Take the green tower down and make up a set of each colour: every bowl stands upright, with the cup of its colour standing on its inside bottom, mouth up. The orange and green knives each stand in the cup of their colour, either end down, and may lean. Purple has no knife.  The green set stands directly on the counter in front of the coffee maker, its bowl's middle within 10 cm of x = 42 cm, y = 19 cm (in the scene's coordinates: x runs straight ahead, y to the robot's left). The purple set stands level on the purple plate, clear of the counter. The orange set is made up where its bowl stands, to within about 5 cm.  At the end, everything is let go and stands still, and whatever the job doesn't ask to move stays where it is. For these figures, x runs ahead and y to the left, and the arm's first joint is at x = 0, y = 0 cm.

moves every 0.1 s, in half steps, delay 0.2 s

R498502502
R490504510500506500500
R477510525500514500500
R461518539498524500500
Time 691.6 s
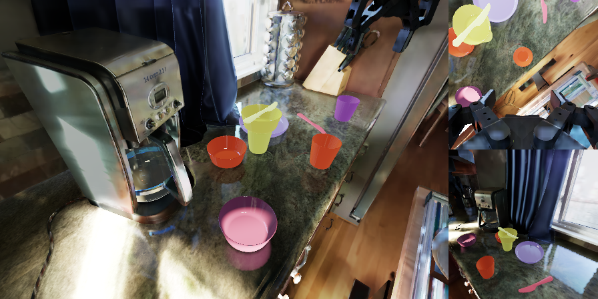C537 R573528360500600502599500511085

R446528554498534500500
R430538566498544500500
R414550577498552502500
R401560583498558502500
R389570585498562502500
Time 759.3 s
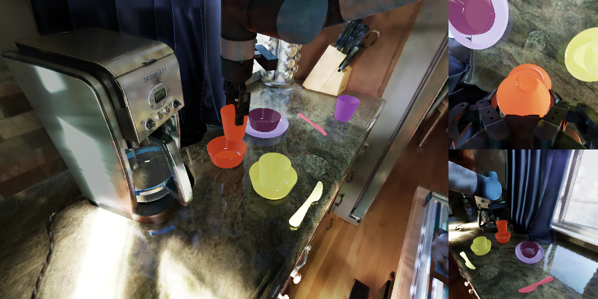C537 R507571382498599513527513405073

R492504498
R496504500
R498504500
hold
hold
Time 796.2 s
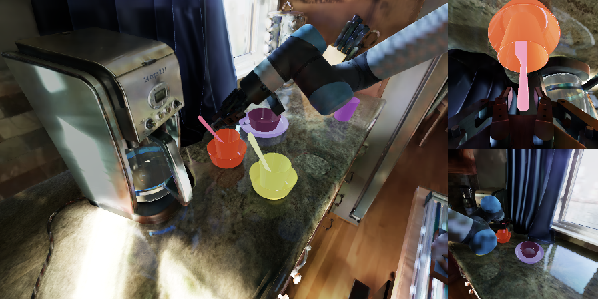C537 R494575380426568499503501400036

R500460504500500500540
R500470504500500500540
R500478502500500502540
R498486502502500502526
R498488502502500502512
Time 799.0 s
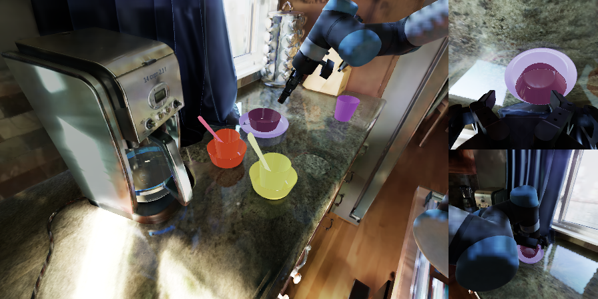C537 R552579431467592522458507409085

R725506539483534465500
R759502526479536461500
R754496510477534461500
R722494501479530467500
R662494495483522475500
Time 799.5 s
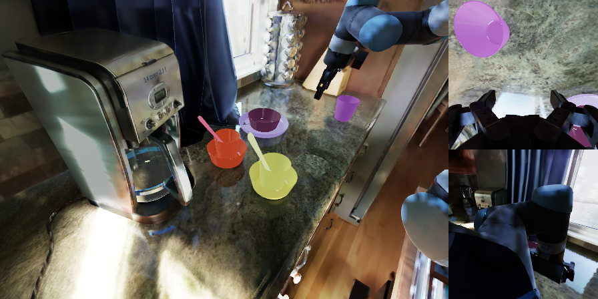C537 R590581441492598518442510419085

R600496493490514484500
R554498494494508492500
R526498495496504496500
R512500498
R506500498
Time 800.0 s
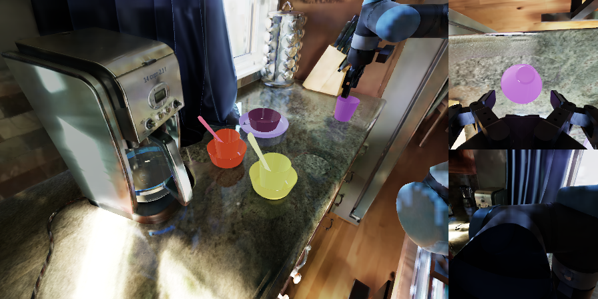C537 R616581442507599510434512426085

hold
hold
hold
hold
hold
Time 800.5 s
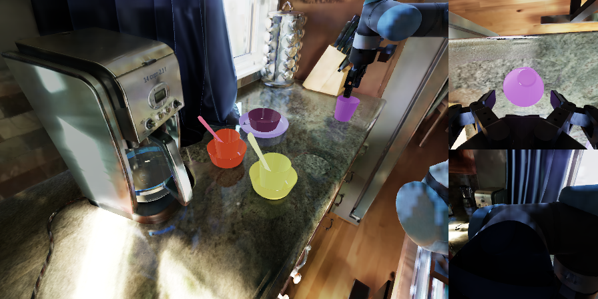C537 R618581441508599508433512426085

R500512500
R502522502
R502532502
R504540502
R504544502
R504544502
R502538502
R502536502
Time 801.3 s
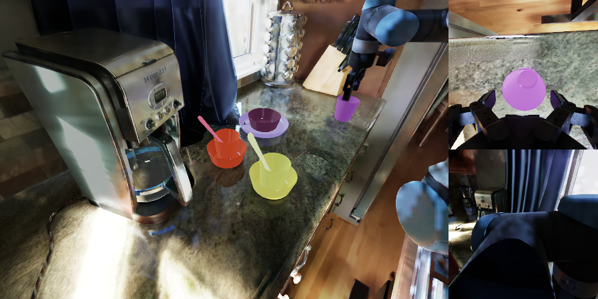C537 R618584442508599509434512426085

R502534502
R502534500
R502530500
R500526500
R500520500
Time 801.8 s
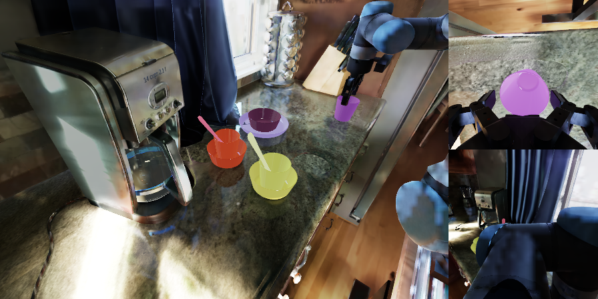C537 R619589442508599509434512426085

R500516498
R500512498500500500460
R500510498500500500460
R500510498500500500460
R500508498
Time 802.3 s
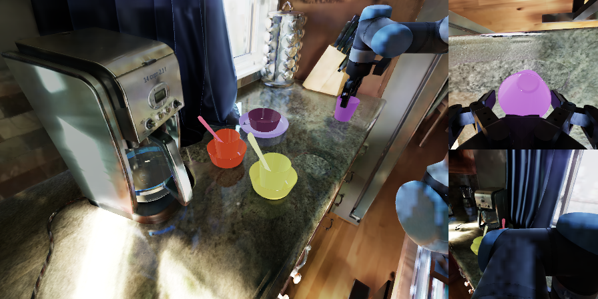C537 R619591442508599509434512426085

R500502498500500500460
R500496498500500500460
R500486498498500500460
R500476498498500500460
R500468498
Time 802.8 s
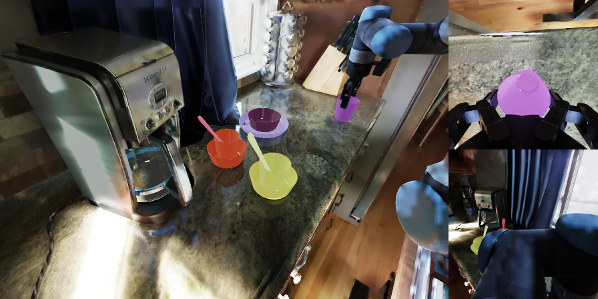C537 R619591443508599509434512426073

R500460498
R500464500
R500472500
R500480502
R500486502
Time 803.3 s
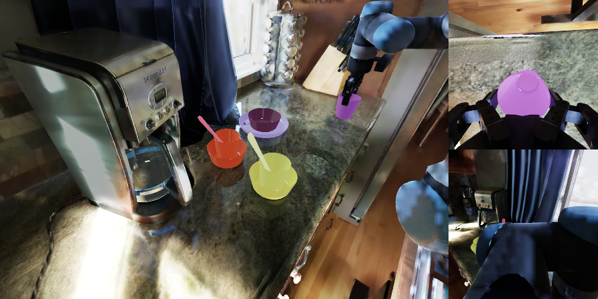C537 R619588442508599508434511426073

R500490502
R500490502
R500492502
R500494502
hold
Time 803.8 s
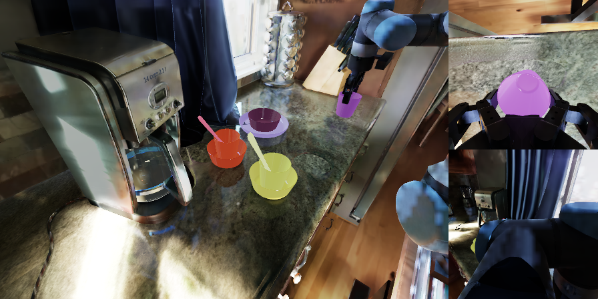C537 R619586442508599508434511426073

hold
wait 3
R478496503500494500490
R420484508500484500490
R334466511500468500490
R240448502500452500490
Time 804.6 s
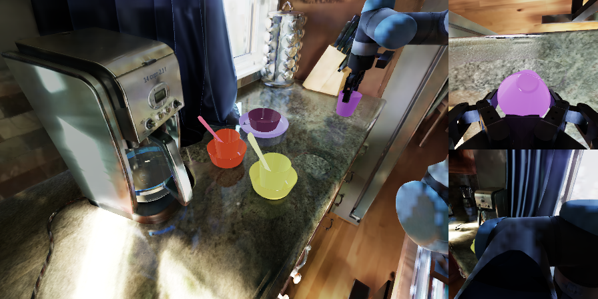C537 R619585442508599508434512426073

R270456499498456500490
R213446477498448500490
R283460475498460500490
R236450448498452500490
R300464454498464500490
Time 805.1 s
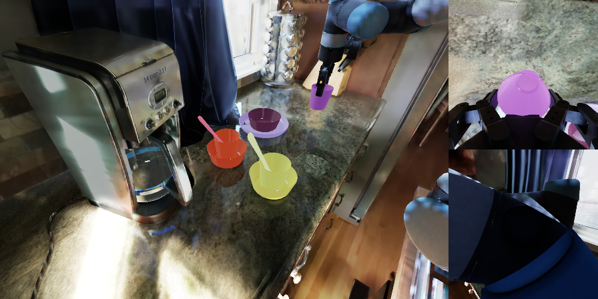C537 R587578443506599510450512414073

R266456429498456498490
R265456415498456498490
R312466428500466498490
R346474435500472500490
R401486455500482500490
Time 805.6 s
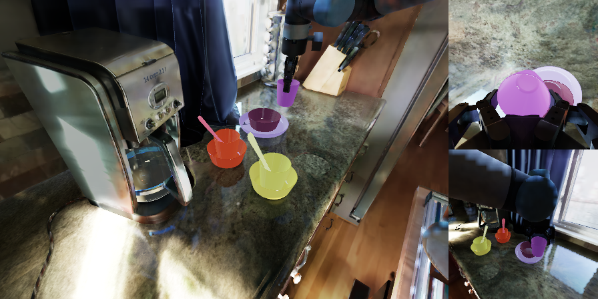C537 R553571435504599511470512405073

R441494472498488500490
R467500483498494500490
R484504490
R490506494
R494506496
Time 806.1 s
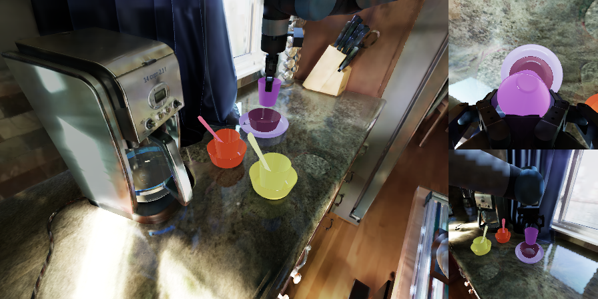C537 R539568429503599512479512403073

R496506498
R498504498
hold
hold
hold
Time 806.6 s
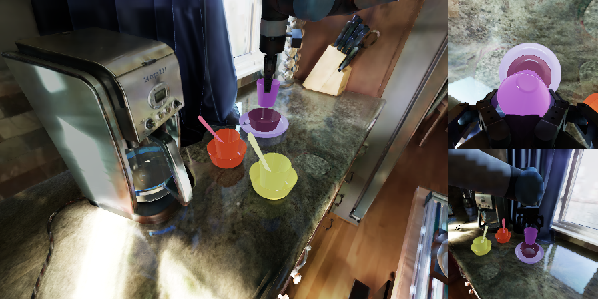C537 R537568428503599511480511403073

hold
R500510502
R500522502
R500532502
R500542500
R502546500
R502548500
R502548500
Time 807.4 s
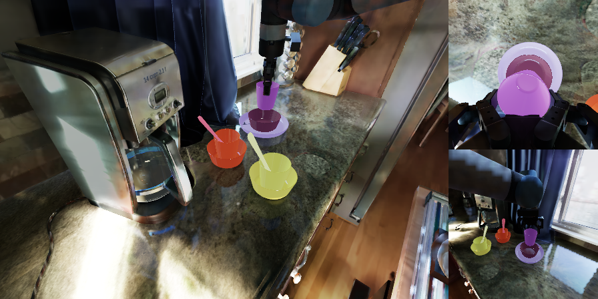C537 R537571428503599511480511403073

R502548500
R502548500
R502550500
R502550500
R502550500
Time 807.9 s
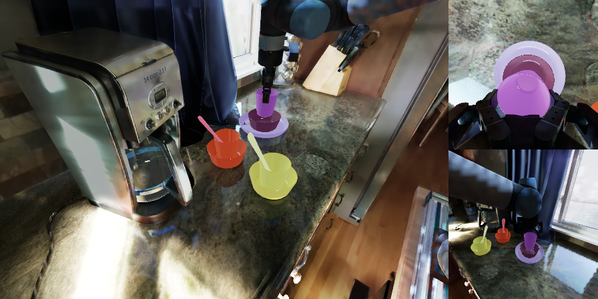C537 R537578428503599511480511403073

R502548500
R502544500
R502540500
R502534500
R502528500
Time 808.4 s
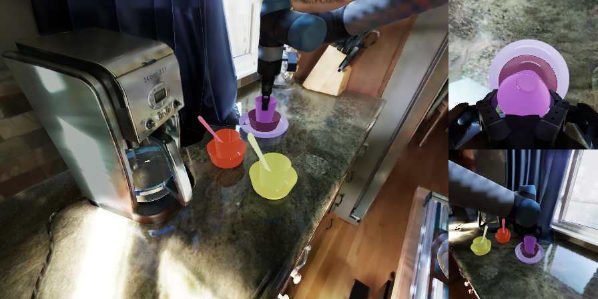C537 R537585428503599511480511403073

R502522500
R502516500500500498514
R502512498500500498512
R502510498500500498512
R502506498500500500512
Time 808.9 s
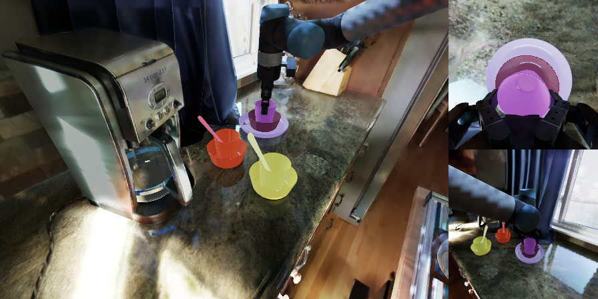C537 R537589429503599511480511403073

R500500498500500500512
R500494498
R500482498
R500470496
R500458496
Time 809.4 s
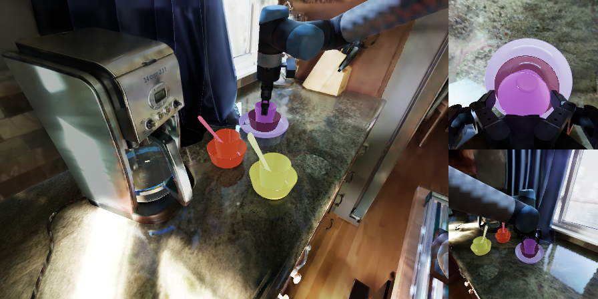C537 R537589428504599511480511403085

R498452494
R498448494
R498446494
R498444496
R500444498
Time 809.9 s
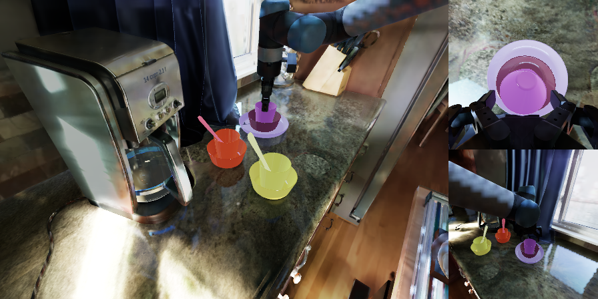C537 R537584428504599510480511403085

R500442500
R500442500
R500442500
R500442500
R500454500
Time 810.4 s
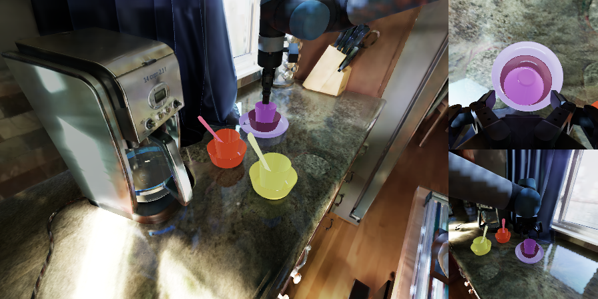C537 R537577427504599510480511403085

R500466500
R500478500
R500484500
R500490500
R500494500
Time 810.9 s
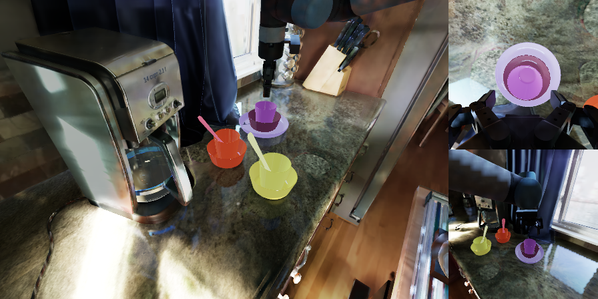C537 R537572427504599510480511403085

hold
hold
hold
hold
hold
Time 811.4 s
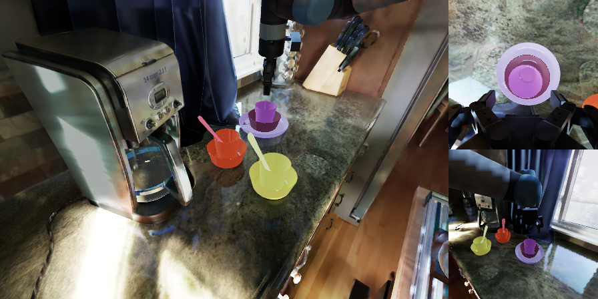C537 R537570427503599511480511403085

hold
hold
R500504500
R500504500
hold
